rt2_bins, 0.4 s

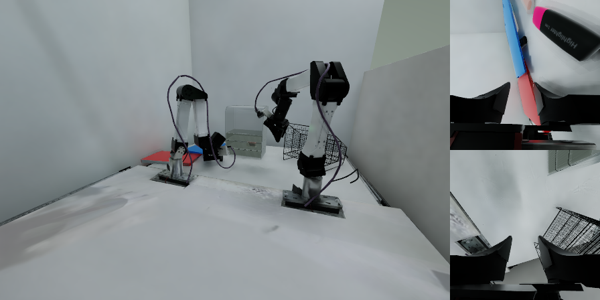R 259 -152 188, 24 28 -93, 96 -20 18, 60. L 272 282 51, 84 42 -35, -28 -23 -93, 54. Camera -700 -224 399, 89 34 -29, 36 -93 0

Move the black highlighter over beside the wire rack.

0 128 128 128 128 128 128 84 140 134 122 128 128 128 106
